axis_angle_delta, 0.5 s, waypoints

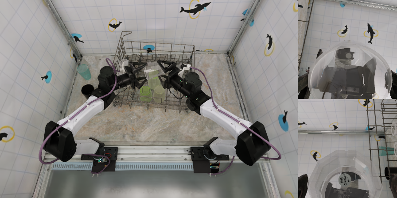R 331 -35 335, 71 71 2, 2 1 -100, 95. L 316 32 337, 44 -90 -1, 14 6 99, 84. Camera -177 -10 954, 49 4 -87, 1 -100 -4

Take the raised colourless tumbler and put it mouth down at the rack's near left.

right position: 0.1 -0.3 0.0; rotation: 0.31 -0.42 0.85 0.7; gripper: 9.6
left position: -0.3 -0.4 -0.3; rotation: 0.47 0.48 -0.74 1.0; gripper: 4.2
